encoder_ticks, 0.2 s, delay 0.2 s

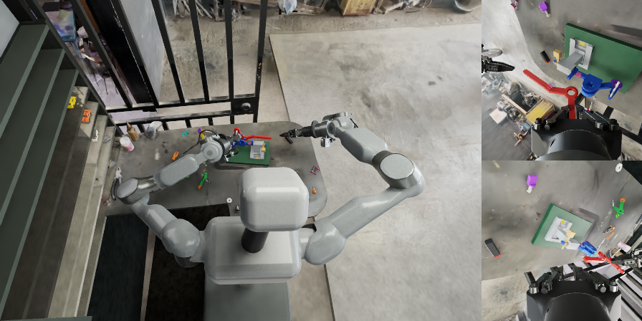R joints 81 41 -135 90 -50 32 34, 562 -185 205, 32 69 -64, -45 71 54, 20. L joints -9 -44 36 -116 45 -8 57, 565 25 207, 65 -47 -60, 4 81 -59, 14. Camera -184 39 1283, 49 -1 -87, -2 -100 0
2972,2518,509,3071,1481,2413,2429,20,1943,1553,2463,731,2555,1957,2697,14

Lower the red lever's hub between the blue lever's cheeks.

2972,2518,509,3071,1481,2413,2429,20,1970,1572,2484,731,2658,1975,2645,0
